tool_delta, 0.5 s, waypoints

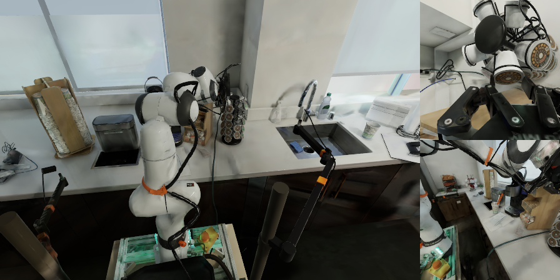R 76 592 1210, 37 74 56, 1 60 -80, 50. Camera 915, 0 59 80, 100 0 0

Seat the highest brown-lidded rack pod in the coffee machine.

R442524332485486549460
